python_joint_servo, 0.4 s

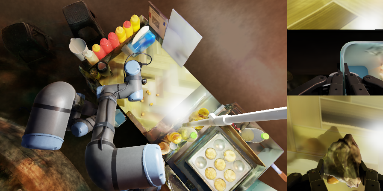R joints -34 -111 -109 -49 90 7, 421 82 39, 0 0 -100, 74 -67 0, 54. L joints -141 -121 -163 38 117 -46, 184 50 -30, 58 0 -82, 0 -100 0, 4. Camera 289 -171 1074, 11 15 -98, 76 -65 -2
right.servo_j([-0.596, -1.944, -1.899, -0.864, 1.572, 0.119])
right.gripper.move(0.054)
left.servo_j([-2.460, -2.115, -2.847, 0.664, 2.039, -0.808])
left.gripper.move(0.004)

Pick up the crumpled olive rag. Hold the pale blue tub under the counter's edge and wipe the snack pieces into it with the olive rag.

right.servo_j([-0.596, -1.973, -1.902, -0.839, 1.571, 0.136])
right.gripper.move(0.015)
left.servo_j([-2.449, -2.116, -2.844, 0.666, 2.034, -0.796])
left.gripper.move(0.000)
